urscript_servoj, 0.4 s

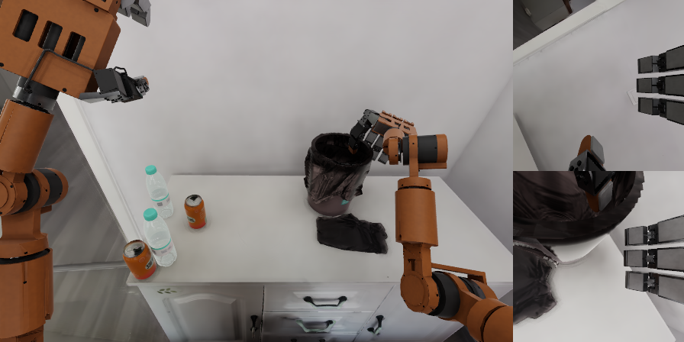R joints 143 -90 -74 -72 -38 48 32, 750 -474 216, 1 47 -88, -3 88 47, 55, tips -133 -49 135, -154 -111 132, -133 -142 131, -109 -166 118. L joints -119 -91 -84 115 -86 -21 -82, 608 163 570, 76 4 -65, 60 35 72, 90, tips -133 48 137, -182 150 125, -157 179 124, -129 202 113. Torso joints 513. Base. Head -8 38. Camera 81 -9 695, 78 -11 -62, -14 -99 1
servoj([2.4966, -1.5632, -1.2908, -1.2636, -0.6634, 0.8396, 0.5512]) # right
rq_move(133) # right
set_thumb([-0.133, -0.049, 0.135]) # right
set_index([-0.154, -0.111, 0.132]) # right
set_middle([-0.133, -0.142, 0.131]) # right
set_ring([-0.109, -0.166, 0.118]) # right
servoj([-2.0812, -1.5963, -1.4592, 2.0064, -1.5013, -0.3629, -1.4272]) # left
rq_move(66) # left
set_thumb([-0.133, 0.048, 0.137]) # left
set_index([-0.182, 0.150, 0.125]) # left
set_middle([-0.157, 0.179, 0.124]) # left
set_ring([-0.129, 0.202, 0.113]) # left
set_torso([0.513])
set_base([0.000, 0.000, 0.0000])
set_head([-0.1386, 0.6633])

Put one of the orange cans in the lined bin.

servoj([2.5127, -1.5549, -1.2905, -1.2358, -0.6637, 0.8285, 0.5563]) # right
rq_move(194) # right
set_thumb([-0.134, -0.054, 0.130]) # right
set_index([-0.136, -0.095, 0.121]) # right
set_middle([-0.105, -0.117, 0.124]) # right
set_ring([-0.082, -0.141, 0.111]) # right
rq_move(67) # left
set_index([-0.183, 0.151, 0.124]) # left
set_base([0.000, 0.000, -0.0001])
set_head([-0.1379, 0.6620])
